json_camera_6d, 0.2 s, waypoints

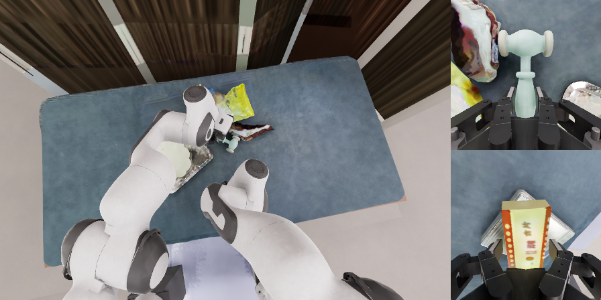R 5 217 941, -25 51 82, 53 78 -32, 65. L -33 -58 1012, 17 33 93, -44 87 -23, 27. Camera 1009, 0 -23 -97
{"right": {"position": [0.005, 0.217, 0.941], "rotation": [0.810, -0.356, 0.466, 0.530, 0.785, -0.322], "gripper": 0.065}, "left": {"position": [-0.033, -0.058, 1.012], "rotation": [0.883, 0.369, -0.291, -0.439, 0.869, -0.229], "gripper": 0.027}}

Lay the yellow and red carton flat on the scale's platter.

{"right": {"position": [0.007, 0.217, 0.929], "rotation": [0.808, -0.346, 0.477, 0.529, 0.782, -0.329], "gripper": 0.085}, "left": {"position": [-0.056, -0.048, 0.945], "rotation": [0.953, 0.188, -0.239, -0.239, 0.950, -0.203], "gripper": 0.000}}
